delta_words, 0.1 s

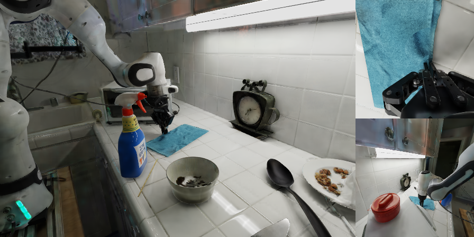R -78 378 829, 9 99 -5, -79 10 61, 9. Camera 399, -2 36 93, 100 5 0

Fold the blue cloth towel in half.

R left 2 up 3 near 3 tipleft 1 close 9
